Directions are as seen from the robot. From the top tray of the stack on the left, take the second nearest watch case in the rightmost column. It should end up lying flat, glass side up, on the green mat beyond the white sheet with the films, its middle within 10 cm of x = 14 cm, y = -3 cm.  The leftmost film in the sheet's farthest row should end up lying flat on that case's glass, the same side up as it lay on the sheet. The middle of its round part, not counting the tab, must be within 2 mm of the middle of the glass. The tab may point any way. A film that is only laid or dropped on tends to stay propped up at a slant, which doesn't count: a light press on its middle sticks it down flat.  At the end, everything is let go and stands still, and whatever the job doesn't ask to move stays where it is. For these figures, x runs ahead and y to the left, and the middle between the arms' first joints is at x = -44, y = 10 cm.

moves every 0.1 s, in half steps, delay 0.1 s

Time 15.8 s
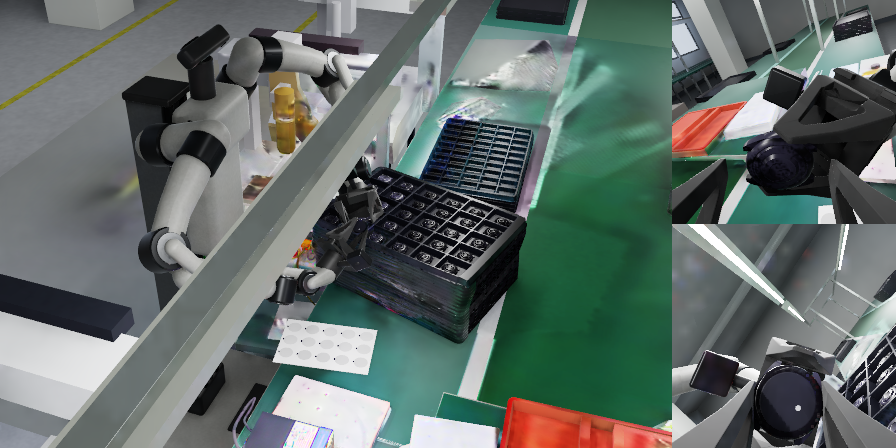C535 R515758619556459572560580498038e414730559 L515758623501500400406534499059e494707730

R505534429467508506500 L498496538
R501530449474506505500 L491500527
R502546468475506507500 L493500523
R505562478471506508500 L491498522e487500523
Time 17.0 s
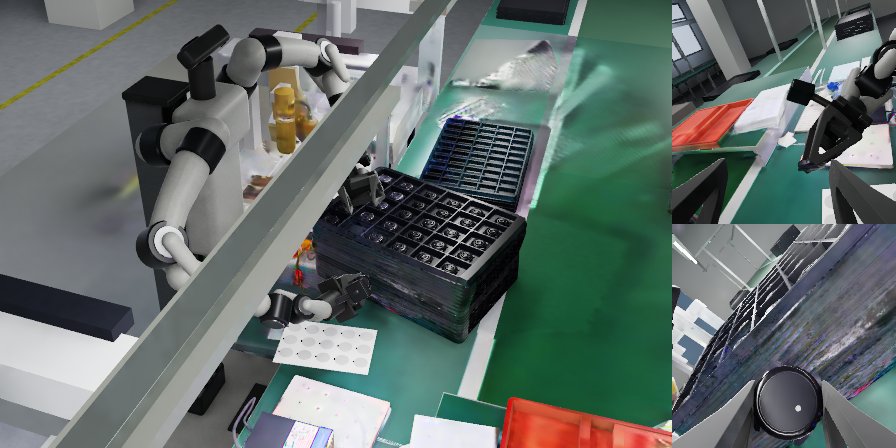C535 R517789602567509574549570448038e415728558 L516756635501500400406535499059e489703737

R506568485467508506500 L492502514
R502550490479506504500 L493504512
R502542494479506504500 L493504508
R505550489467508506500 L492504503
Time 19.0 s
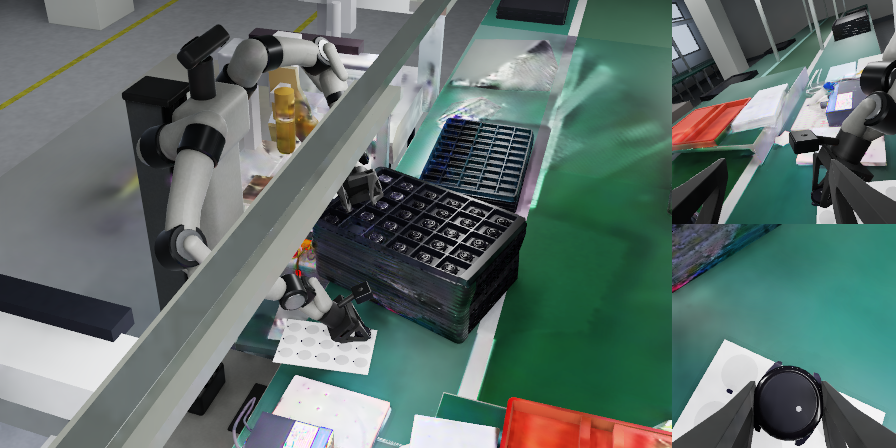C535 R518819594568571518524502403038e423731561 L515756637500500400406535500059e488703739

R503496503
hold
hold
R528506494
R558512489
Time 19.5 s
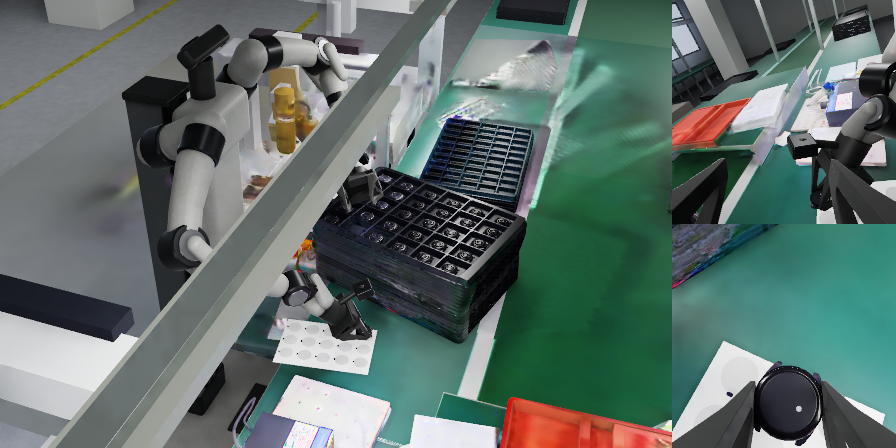C535 R519819595568571517524500403038e426733562 L515756637500500400406535500059e488703739

R559508492
R559506498501500498500
R562516495
R550512494502502501500
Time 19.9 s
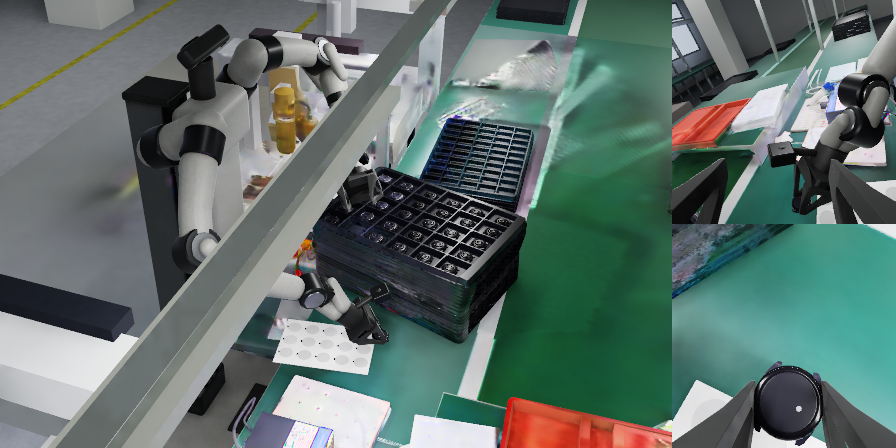C535 R532822592569571515523499403038e432737566 L515756637500500400406534500059e488703739

R541514499
R539520499
R532516496
R520516504502502501500
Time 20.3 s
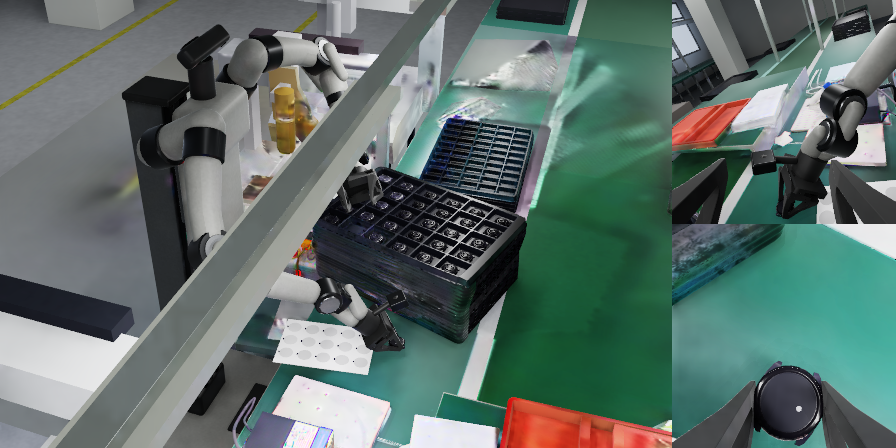C535 R540824591569570515522499402038e437741570 L515756637500500400406535500059e488703739

R512524503e508526518
R512522498e504526517
R500526504
R495526507
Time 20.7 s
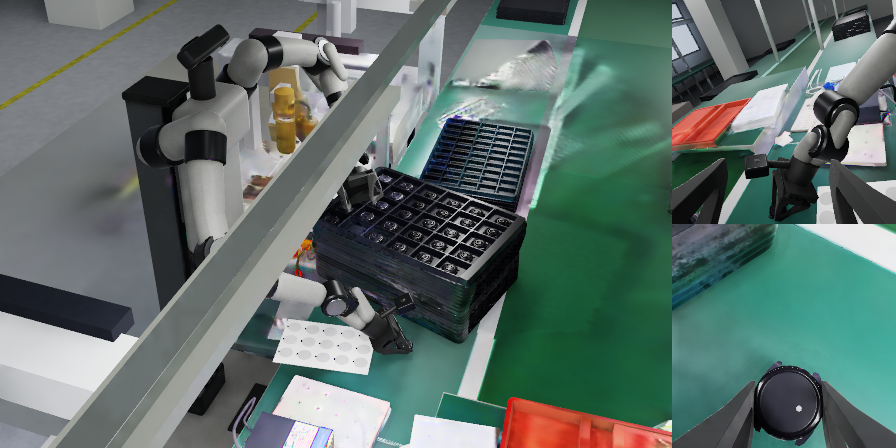C535 R542827590570570514521498402038e439744572 L515756637500500400406534500059e488703739

R498518504
R502512501
R502510501
R502512501
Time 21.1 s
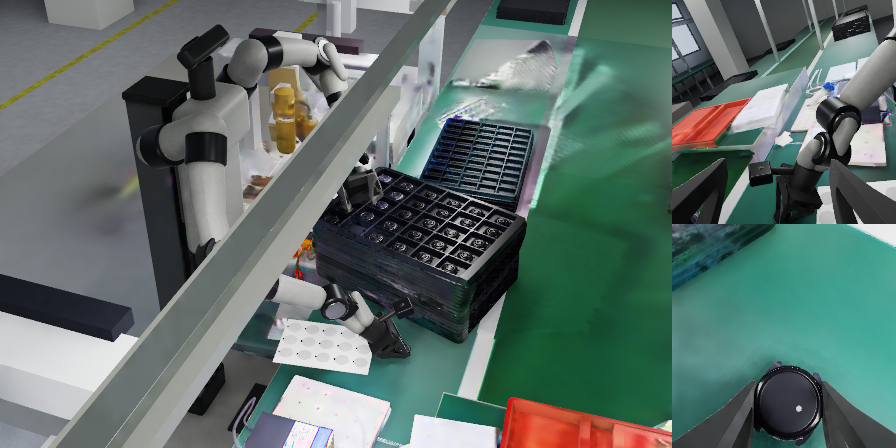C535 R542830590569571514521498402038e440746574 L515756637500500400406534500059e488703739

R501512503
R502508501
R501504503
hold
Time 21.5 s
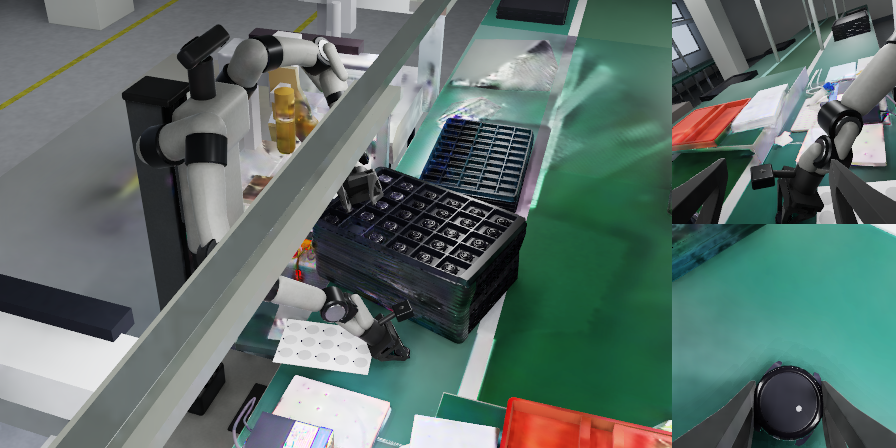C535 R542832591569571514521498402038e440746574 L515756637500500400406535500059e488703739

hold
hold
R502500501503500499514
R502502501503500499510
R502500501500500500507
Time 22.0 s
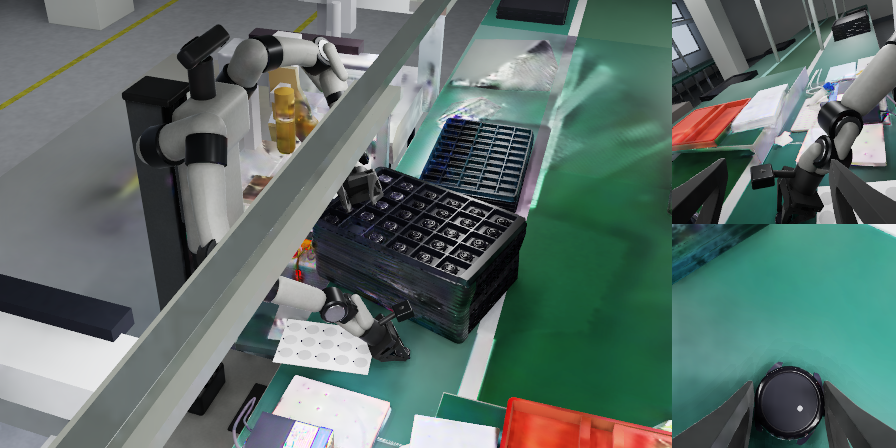C535 R542831591569571514521499402044e440747574 L515756637500500400406535500059e488703739

R499502502
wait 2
R506486496
R515468495
R497454507500498500500
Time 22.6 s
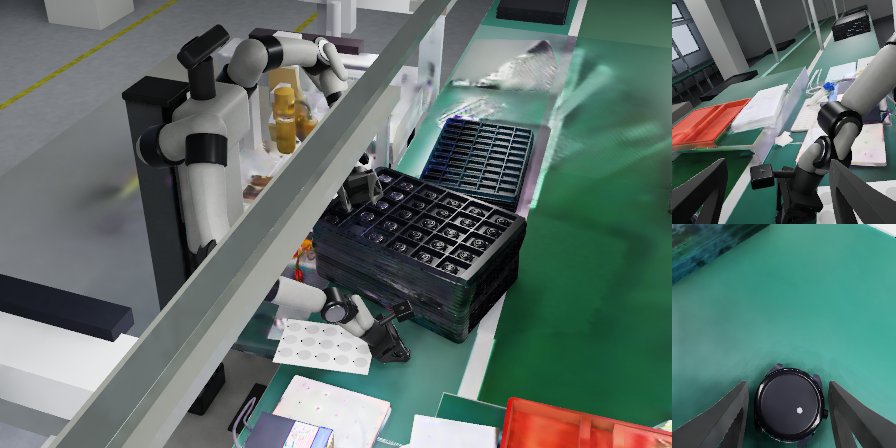C535 R542831591568571515522500402048e439745573 L515756637500500400406535500059e488703739

R482438523501494498500
R451466525499492502500
R435490523497494503500
R432502524498496504500
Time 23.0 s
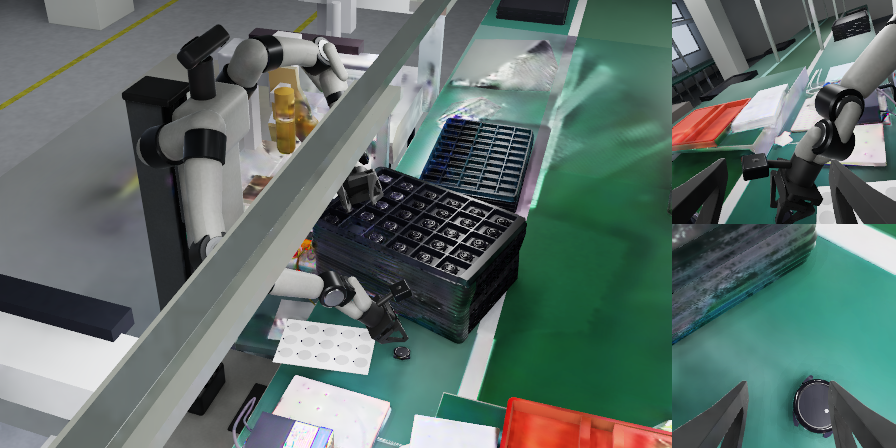C535 R539821597569569519527500404048e436741570 L515756637500500400406535500059e488703739

R436502530500494504500
R446498526499494502500e460500486
R461498517e467506491
R463508511499496502500
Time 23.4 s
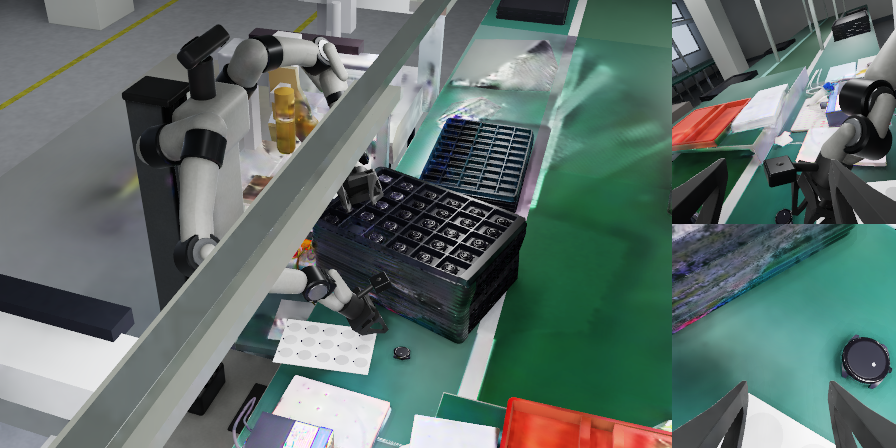C535 R527820605568570523532501405048e429740566 L515756637500500400406535500059e488703739

R467512508497494501500
R468510511497494501500
R478514513500494500500
R490514504
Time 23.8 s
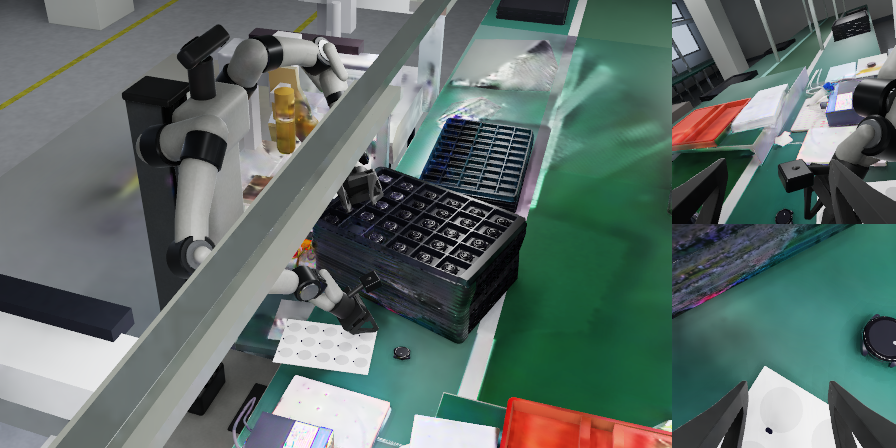C535 R522822607566571525535499406048e427740566 L515756637500500400406535500059e488703739

R494514500500496500500
R493516501
R495514502e490516504
R495514502e487520506
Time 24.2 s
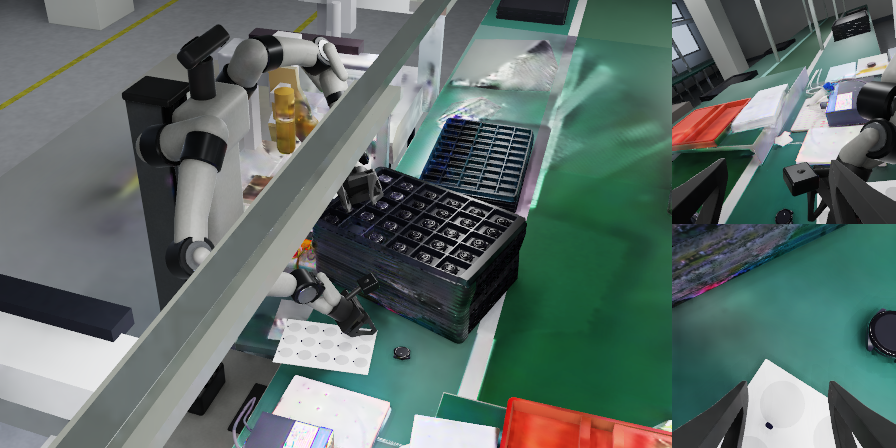C535 R522825606566571525536498407048e426742566 L515756637500500400406535500059e488703739

R495514502
R497510507
R500506504
hold
